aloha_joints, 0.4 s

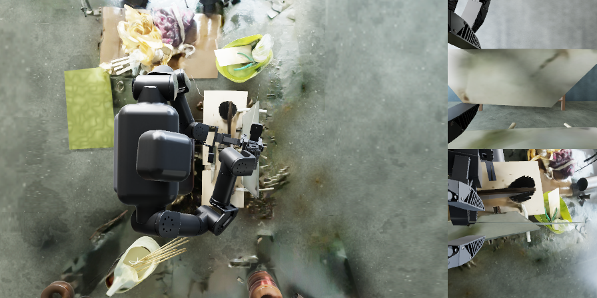R joints -41 -11 66 -107 18 84 61, 377 78 247, 6 37 -93, 98 -17 0, 40. L joints -6 23 -74 -82 -42 50 47, 379 49 166, 98 -20 -1, -1 0 -100, 79. Camera 213 11 1996, 2 1 -100, 100 1 2
[-0.113, 0.394, -1.293, -1.434, -0.738, 0.866, 0.814, 0.84, -0.718, -0.198, 1.153, -1.870, 0.315, 1.466, 1.062, 0.42]

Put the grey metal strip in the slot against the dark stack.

[-0.113, 0.394, -1.293, -1.434, -0.738, 0.866, 0.814, 0.70, -0.718, -0.185, 1.153, -1.853, 0.315, 1.460, 1.058, 0.41]
